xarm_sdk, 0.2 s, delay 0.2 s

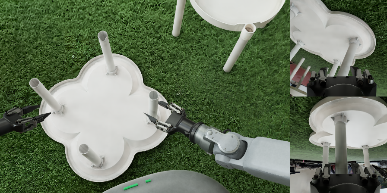R 423 -96 145, 71 59 -38, -64 77 0, 50. L 509 250 147, 32 -78 -54, 71 58 -41, 59. Camera 119 8 1248, 30 -8 -95, -26 -96 0
right.set_servo_cartesian([423.1, -96.0, 144.8, -179.3, 67.9, -139.7])
right.set_gripper_position(441)
left.set_servo_cartesian([509.0, 249.7, 146.8, -142.9, 47.4, 158.2])
left.set_gripper_position(517)

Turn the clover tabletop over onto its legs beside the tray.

right.set_servo_cartesian([423.1, -96.4, 144.6, -179.4, 67.9, -139.8])
right.set_gripper_position(439)
left.set_servo_cartesian([523.9, 251.6, 161.5, -160.6, 55.5, 135.9])
left.set_gripper_position(526)
